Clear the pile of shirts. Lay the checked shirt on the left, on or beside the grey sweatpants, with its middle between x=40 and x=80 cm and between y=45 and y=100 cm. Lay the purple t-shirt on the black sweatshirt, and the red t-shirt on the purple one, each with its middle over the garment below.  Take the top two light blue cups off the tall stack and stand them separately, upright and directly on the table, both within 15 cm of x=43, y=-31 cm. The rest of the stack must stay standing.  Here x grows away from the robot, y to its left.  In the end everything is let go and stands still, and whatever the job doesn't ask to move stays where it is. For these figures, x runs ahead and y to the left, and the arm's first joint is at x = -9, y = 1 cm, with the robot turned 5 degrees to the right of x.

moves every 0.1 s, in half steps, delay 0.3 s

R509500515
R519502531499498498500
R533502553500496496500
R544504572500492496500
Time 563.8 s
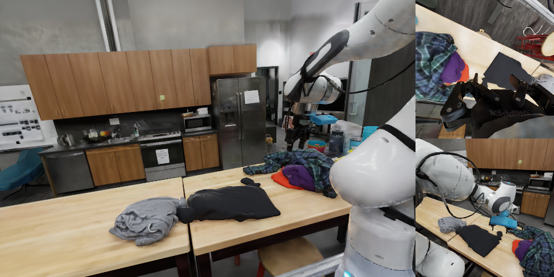C515 R593574427484599503415488448088e603469313

R550506585500492496500
R551508591498492496500
R550508594498492496500
R548508595498490496500
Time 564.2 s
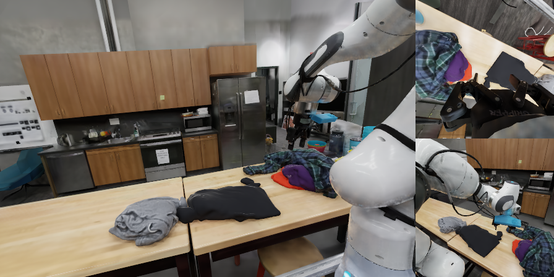C515 R598573434486599503416489447088e602468320

R548508595497490495500
R547506593497490495500
R548506590496492495481
R547504588497492497481
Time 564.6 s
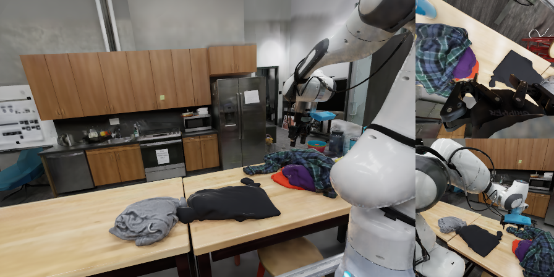C515 R605574444488599503417491444088e599468331

R547504586497490497481
R548504586497490497491
R548504586496490495495
R551504587496490495500
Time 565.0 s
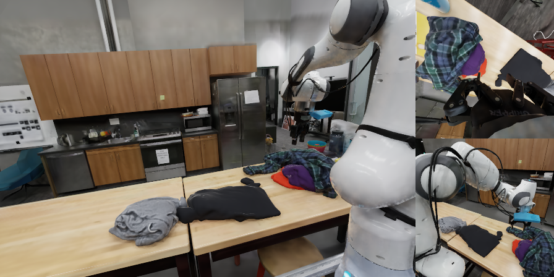C515 R613575458491600503419494441068e595470346

R553504586494492496494
R556506587495492498500
R556506587495492498494
R556506587497490497500
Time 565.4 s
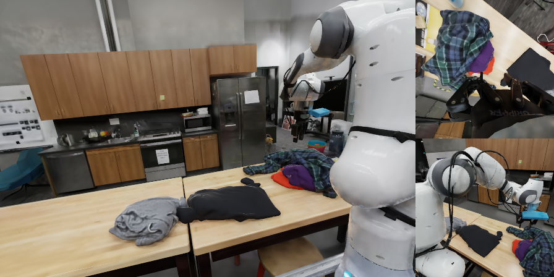C515 R620575470494600502421496438062e593474359

R554506588497490497493
R552506588497490497500
R550506589497490497494
R547508586497492497500
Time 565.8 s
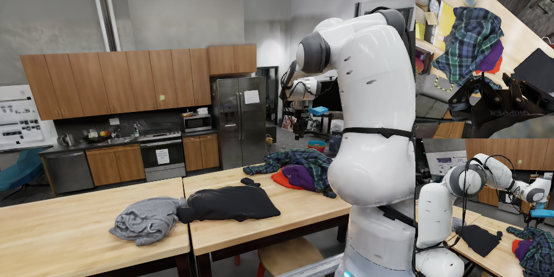C515 R628575481497600501423498436055e591480371

R533508566497492499500
R528508560496494502500
R522504552496494502500
R522502547499494503500
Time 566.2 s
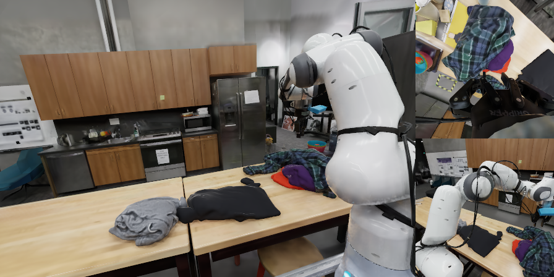C515 R635576492500600500425500434049e592488382

R520502544499494503500
R513502534499494503500
R511502528500496504495
R507502525498496505495
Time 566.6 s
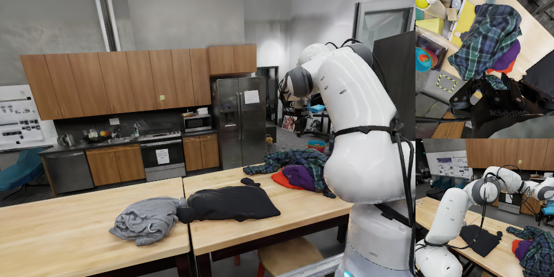C515 R639576499502600500426501433049e594494388

R506502523498496505500
R508502523500496504500
R508504523500496504500
R506504517500496504500
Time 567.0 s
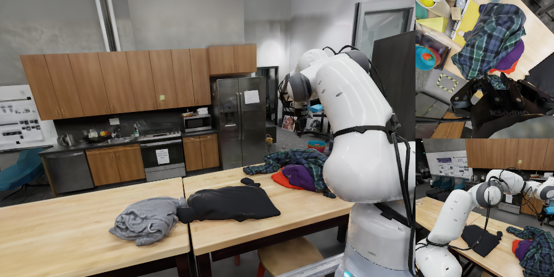C515 R641576502502600499427501432044e595498391

R501502513498496505500
R499502507498496505500
R496502506498496505500
R495502504501496506500
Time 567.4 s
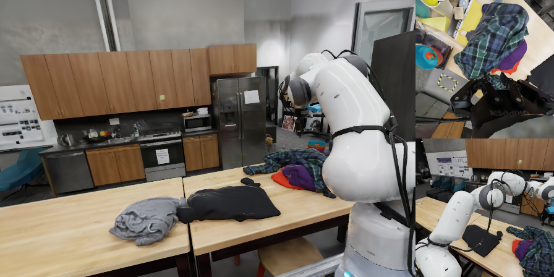C515 R642577504503600499427502431044e597501393

R496502502501498506500
hold
hold
hold
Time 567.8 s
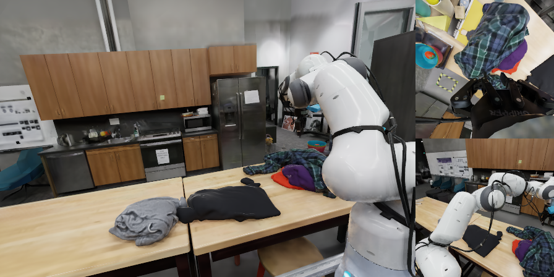C515 R642577505502600499428501431044e597502394

hold
hold
hold
hold
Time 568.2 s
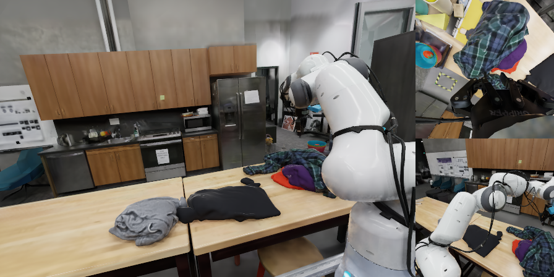C515 R642577505500600499428500431044e598502394

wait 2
R499518503
R500538504
R499566507
R499586512
R501596513
R501600513
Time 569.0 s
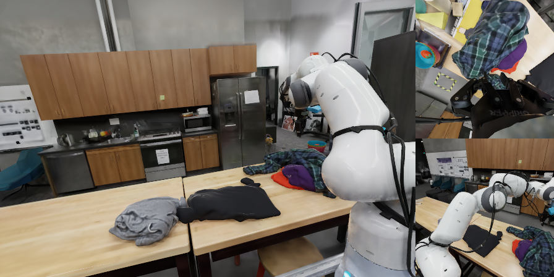C515 R642580505500600498428498430044e598504395

R503596512504498498500
R505584511
R504570509
R503558507
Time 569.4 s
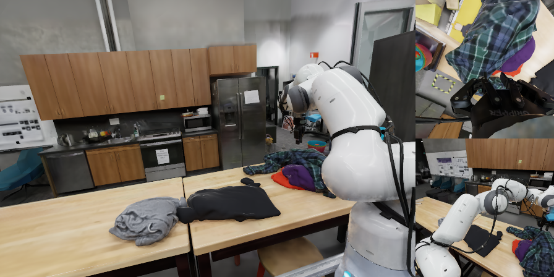C515 R641595506500600497428498430044e598508398

R503538505
R502530504
R503526503
R503526503
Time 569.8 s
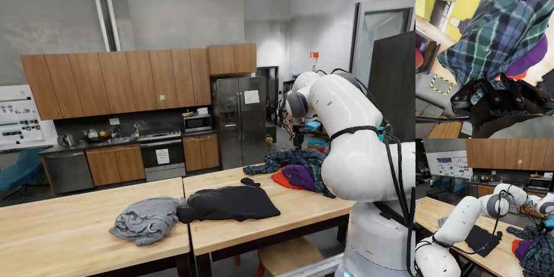C515 R641605507500600497429498430044e598513400

R503524501
R503524501
R503528501
R503532501
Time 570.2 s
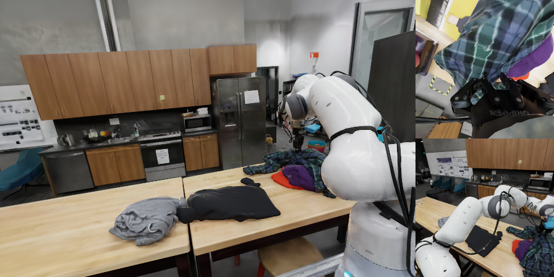C515 R641608507500600497429498430044e598514401

R503536501
R502534499
R502532499
R502528499
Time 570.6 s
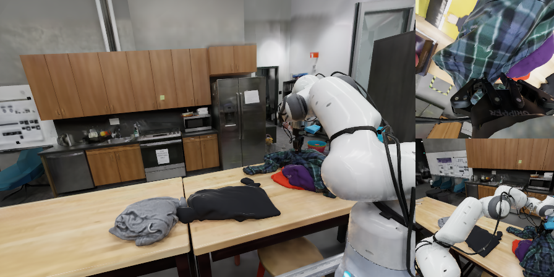C515 R641609508500600497429498430044e599514401

R502526499504500498460
R502526499504500498460
R502526499504500498460
R502522499502500499470
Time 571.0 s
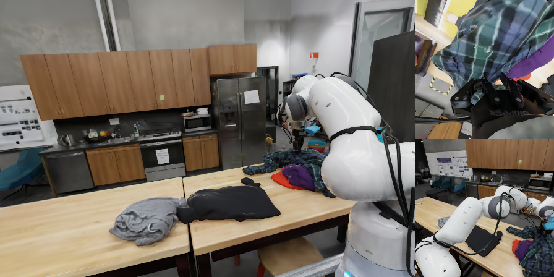C515 R641610508500600497429498430040e599515401

R501514497502500499479
R498510492498500501488
R497508493499500503489
R497506493499500503489
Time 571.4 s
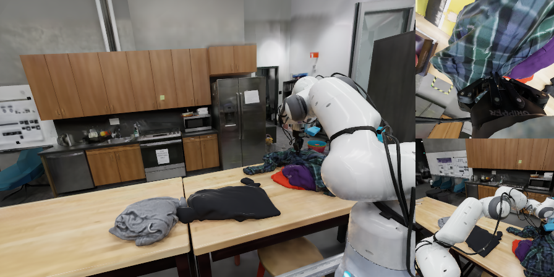C515 R642612508501600499429500430011e599515401

R497506493
R497504493
R497504493
R497504493
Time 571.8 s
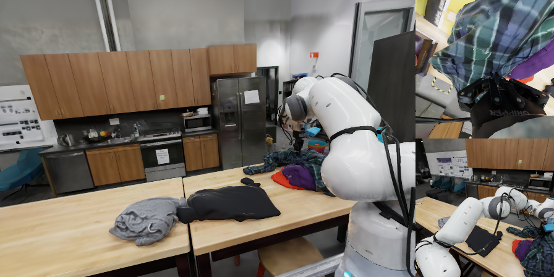C515 R642612508501600500429500430011e599515401

R497504493
R497504493
R497504493
R497504493
R497502493
R497502493
R497502493
R497502493
R495502494
R495502494
R495502494
R495502494
R495502494
R495486494
R495468494
R494444492
R490422489
R483388482
R475360474
R468334464
R474364463
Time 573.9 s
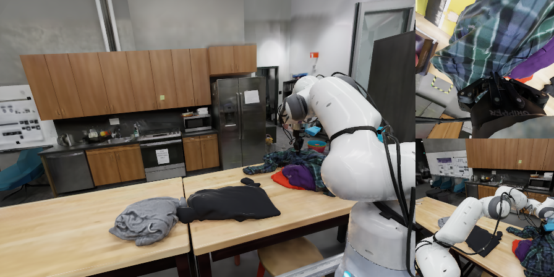C515 R641609508500600500429500430011e598513400

R470358454496502495490
R467354447496504495490
R462340442496506495490
R472366449496506495490
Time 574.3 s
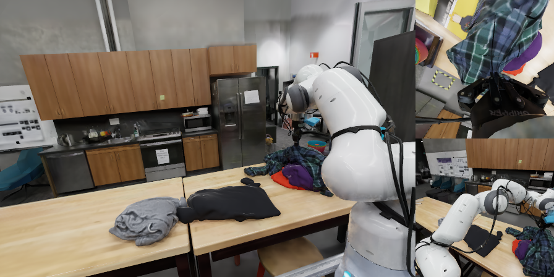C515 R637592507498600501430499428010e597505396

R473356446496506495490
R475350446496508495490
R471334443497508495490
R481364454497508495490
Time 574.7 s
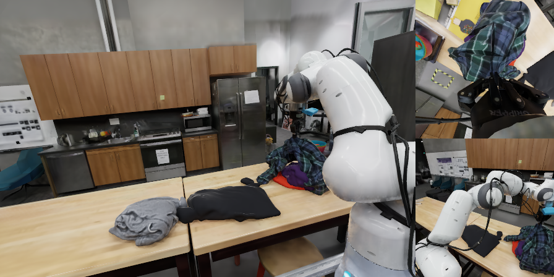C515 R632577503498600500431499427010e595497390

R478356453499508494490
R479350450497508495490
R476336447497508495490
R485362458499508494490
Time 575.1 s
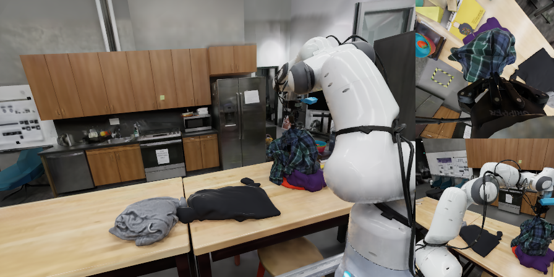C515 R627560499498600500431498427010e593490384

R485354458499508494490
R484348457498508492490
R483338455498510492490
R482330456500510491490
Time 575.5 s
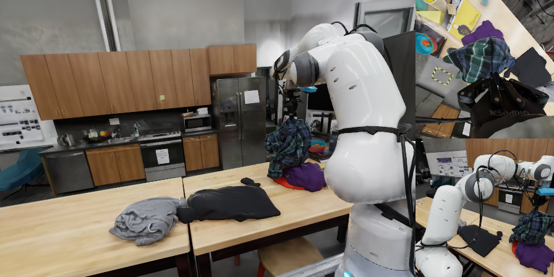C515 R622545494497600500432497427010e593486380

R487352462500510491490
R494376468500510491490
R502416475498510490490
R509442481498510490490
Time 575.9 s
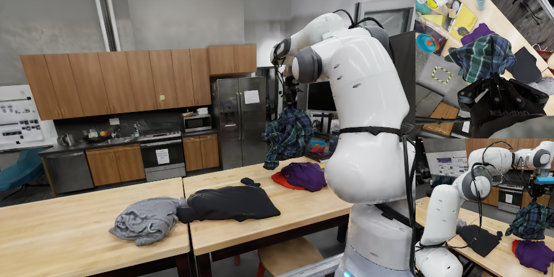C515 R617527490496600499432497427010e593484377

R516460486498510490490
R516466488498510490490
R517466490499510489490
R517464490500510491490
